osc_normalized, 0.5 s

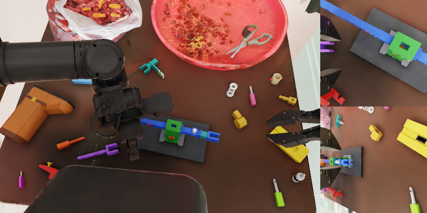R 352 -310 179, 10 70 -71, -99 14 0, 32. L 316 62 83, -1 6 -100, -94 -35 -1, 57. Camera 73 -45 819, 45 4 -89, 9 -100 0

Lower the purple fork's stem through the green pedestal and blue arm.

[-0.004, -0.009, 0.003, 0.000, 0.000, 0.000, 0.38, 0.003, 0.223, -0.065, 0.132, 0.062, -0.011, -0.08]
